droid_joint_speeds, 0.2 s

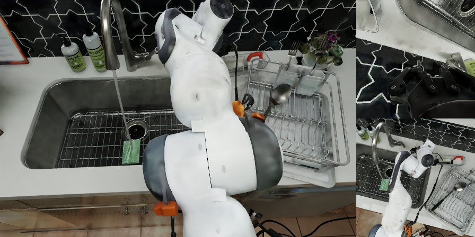R joints -29 34 -21 -82 41 142 -49, 565 614 376, 20 53 -82, -93 37 1, 43. Camera 2 143 993, 40 36 -84, 67 -75 0

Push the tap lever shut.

[0.15, 0.07, -0.01, 0.07, -0.10, 0.04, 0.18, 0.52]
